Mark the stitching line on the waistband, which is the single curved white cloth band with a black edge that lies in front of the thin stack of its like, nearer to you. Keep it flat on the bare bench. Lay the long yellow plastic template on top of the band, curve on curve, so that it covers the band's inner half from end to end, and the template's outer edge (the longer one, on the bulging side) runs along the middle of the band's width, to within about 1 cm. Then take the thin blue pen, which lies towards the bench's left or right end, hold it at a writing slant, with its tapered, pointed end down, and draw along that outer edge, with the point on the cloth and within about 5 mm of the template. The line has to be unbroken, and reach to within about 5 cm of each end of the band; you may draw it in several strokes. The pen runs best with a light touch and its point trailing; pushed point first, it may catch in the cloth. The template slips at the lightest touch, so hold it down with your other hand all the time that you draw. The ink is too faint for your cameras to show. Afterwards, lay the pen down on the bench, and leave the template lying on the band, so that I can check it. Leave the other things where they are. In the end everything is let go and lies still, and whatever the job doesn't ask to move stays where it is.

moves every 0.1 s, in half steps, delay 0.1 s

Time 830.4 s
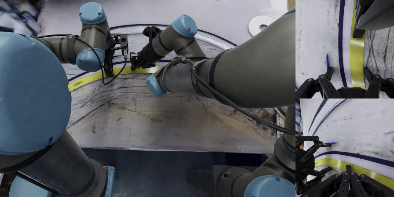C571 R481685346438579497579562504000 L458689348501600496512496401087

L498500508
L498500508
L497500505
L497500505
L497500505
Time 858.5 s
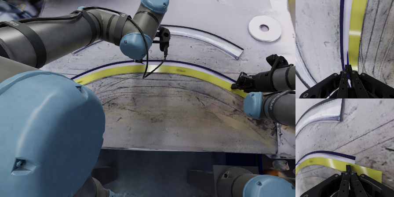C571 R586685323456586525576551459000 L485676352476597499500499400005

L492498498
L492498500502498500495
L492498500
L492498498
L492498498
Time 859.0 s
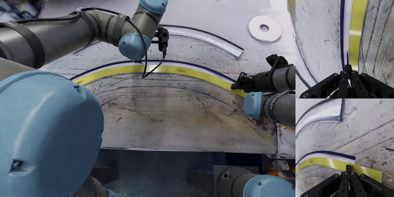C571 R586685323456586525576551459000 L484676352476597500501500400005

L494498499
L496498499
L496498499
L496496499
hold
hold
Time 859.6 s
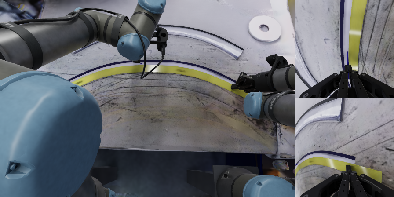C571 R586685323456586525576551459000 L483675352476597500501500400005

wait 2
L496500499500500502495
L492500498499498504495
L482500498
L473502500499496504495
L475502501
